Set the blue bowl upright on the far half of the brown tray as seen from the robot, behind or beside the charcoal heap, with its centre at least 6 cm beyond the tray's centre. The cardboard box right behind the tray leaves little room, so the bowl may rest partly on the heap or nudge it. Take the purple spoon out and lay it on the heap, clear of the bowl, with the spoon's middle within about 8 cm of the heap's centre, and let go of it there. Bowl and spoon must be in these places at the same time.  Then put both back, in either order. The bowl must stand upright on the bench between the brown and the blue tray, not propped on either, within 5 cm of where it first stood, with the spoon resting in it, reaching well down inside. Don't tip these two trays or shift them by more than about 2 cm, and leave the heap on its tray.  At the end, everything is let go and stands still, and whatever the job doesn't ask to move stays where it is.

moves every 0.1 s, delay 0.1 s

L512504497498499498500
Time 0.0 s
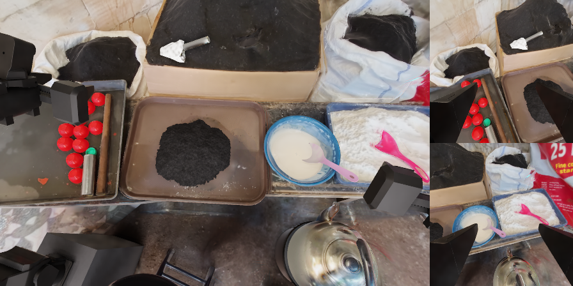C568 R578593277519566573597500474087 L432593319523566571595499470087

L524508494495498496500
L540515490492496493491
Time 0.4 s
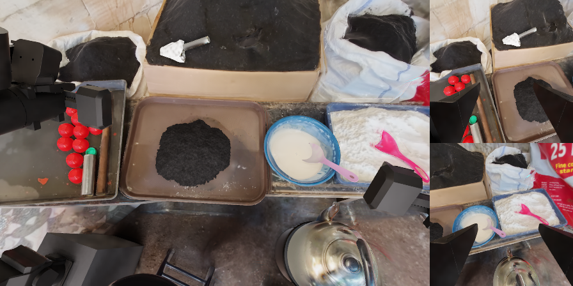C568 R578593277519566573597500474087 L444597316525570567596492473077

L561520485489494490496
L562521484488494490492
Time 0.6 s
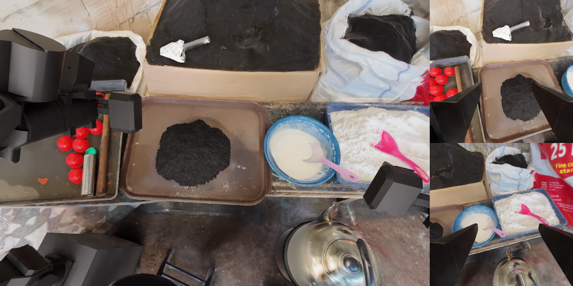C568 R578593277519566573597500474087 L456601314526574563596484479071

L561520485488493490500
L562520485488493490491
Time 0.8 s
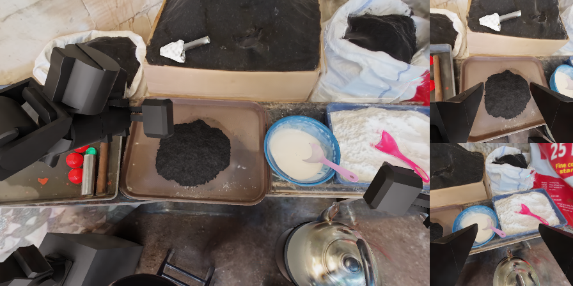C568 R578593277519566573597500474087 L468606311528577558596476485065

L562520485488494489500
L562521485488494489491
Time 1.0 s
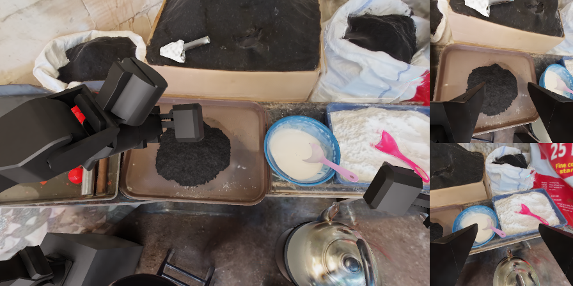C568 R578593277519566573597500474087 L484611307531580552594467493056

L562521485488494489500
L562523485488494490491
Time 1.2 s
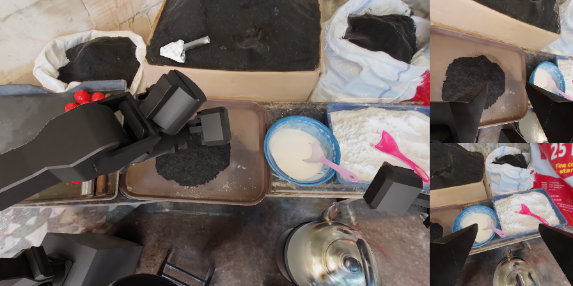C568 R578593277519566573597500474087 L493615305534581548593462499052

L562524486489494490500
L556525489494497494495
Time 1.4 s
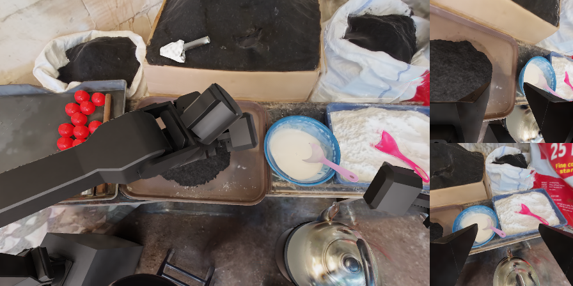C568 R578593277519566573597500474087 L505620302537582544590456506046

L550526492
L538521495
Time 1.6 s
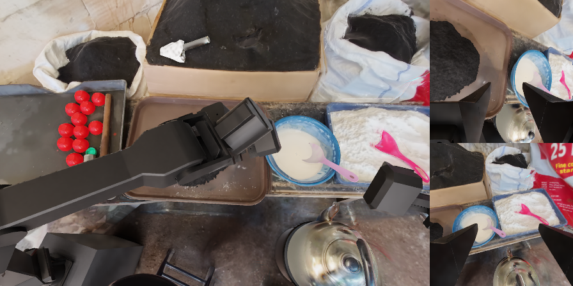C568 R578593277519566573597500474087 L516626300539582541588453509044

L528516497
L513508499
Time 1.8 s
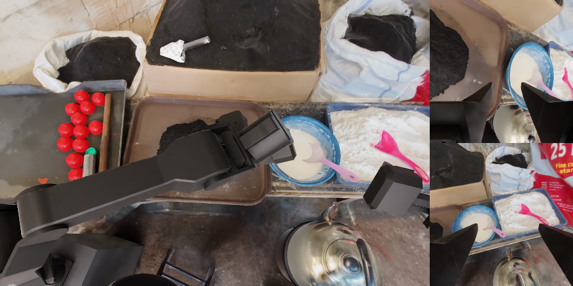C568 R578593277519566573597500474087 L523630299539582541588454509042

L504503500
hold
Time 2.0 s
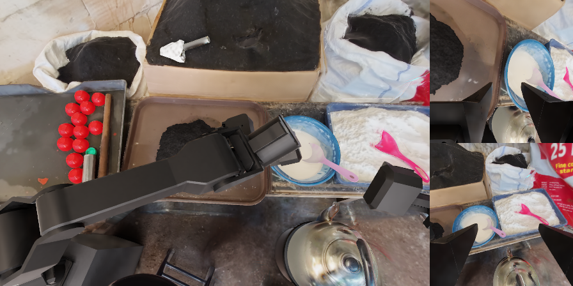C568 R578593277519566573597500474087 L525632299539582541588454509042

hold
L507511504
L513523507
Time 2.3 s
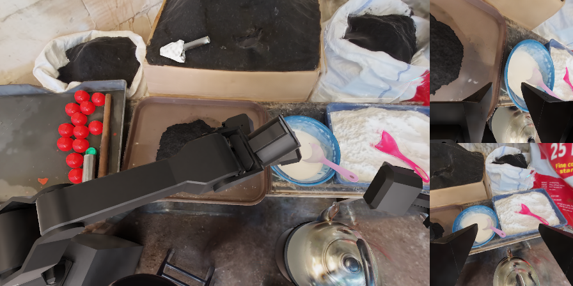C568 R578593277519566573597501474087 L526632299539582542588454509042

L517531512500500500490
L519533514501500500490
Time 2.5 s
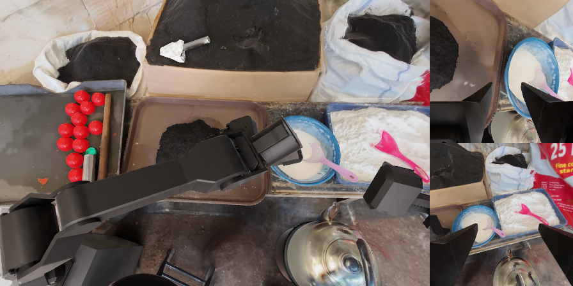C568 R578593277519566573597501474087 L529638301539582542588454509039

L516528514501500500489
L514523513
